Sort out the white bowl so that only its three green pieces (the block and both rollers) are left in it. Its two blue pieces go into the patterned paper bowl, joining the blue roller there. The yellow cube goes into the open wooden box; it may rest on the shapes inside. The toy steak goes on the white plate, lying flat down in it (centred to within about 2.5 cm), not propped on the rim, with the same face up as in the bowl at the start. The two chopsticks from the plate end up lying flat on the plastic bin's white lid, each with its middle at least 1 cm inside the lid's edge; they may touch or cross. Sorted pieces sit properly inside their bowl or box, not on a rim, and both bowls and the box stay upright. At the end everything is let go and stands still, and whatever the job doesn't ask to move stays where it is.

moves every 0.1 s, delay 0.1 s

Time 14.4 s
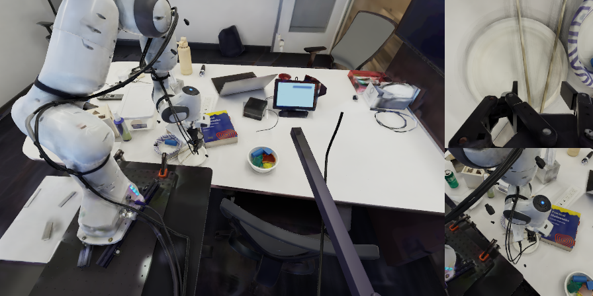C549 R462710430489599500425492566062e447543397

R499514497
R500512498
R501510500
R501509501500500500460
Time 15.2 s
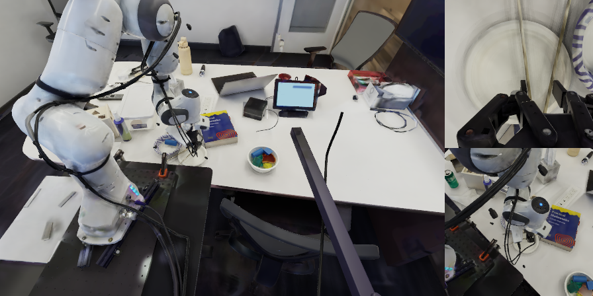C549 R462713429489599499425492566037e448545398

R501502502500500500468
R500500501500500500477
R500499500500500500486
R500498499500500500494
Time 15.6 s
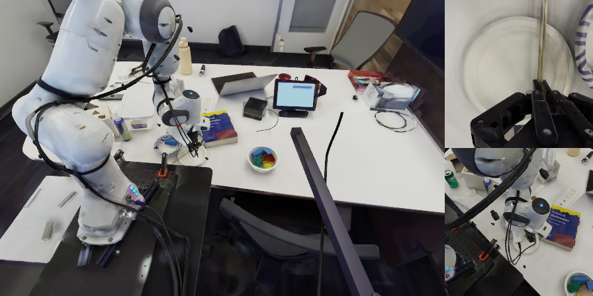C549 R462714430489599500425492566007e449546399

R499498499500500500494
R499498499500500500494
R499498499
R499498499
R499498499
R499498499
R497495498
R495492496
R489489494
R484485492
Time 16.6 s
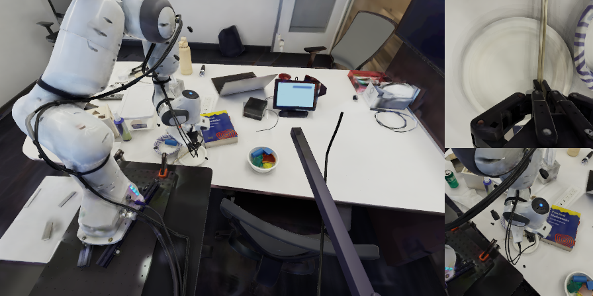C549 R462714430489599500425492566007e449546398

R484475493
R487466495
R488459504499499499494
R486454511
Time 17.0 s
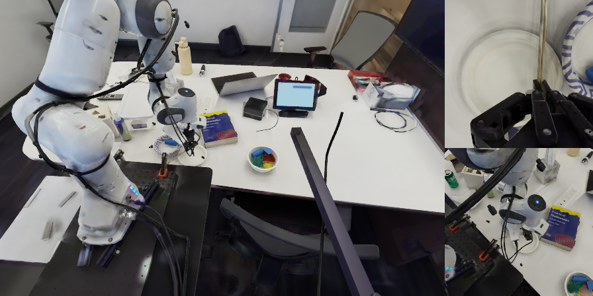C549 R458709429489599500424492565007e446542397

R486464509
R488474504
R492486497
R497493492498502501494
